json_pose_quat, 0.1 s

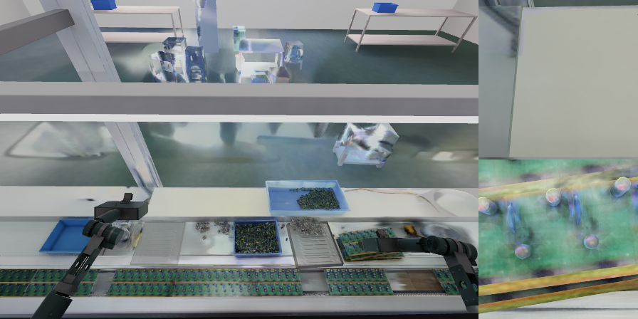R 444 -536 88, 39 -1 -92, -2 -100 0, 80. L 607 416 152, 75 2 -66, 0 -100 -3, 80. Base. Camera 106 -2 893, 71 -2 -70, -1 -100 1
{"right": {"position": [0.444, -0.536, 0.088], "rotation": [0.002, 0.980, -0.011, 0.200], "gripper": 0.080}, "left": {"position": [0.607, 0.416, 0.152], "rotation": [0.014, -0.910, 0.007, -0.414], "gripper": 0.080}, "base": [0.000, 0.000, 0.000]}

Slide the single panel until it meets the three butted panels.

{"right": {"position": [0.383, -0.573, 0.100], "rotation": [-0.002, 0.992, -0.008, 0.125]}, "base": [0.000, 0.000, -0.001]}
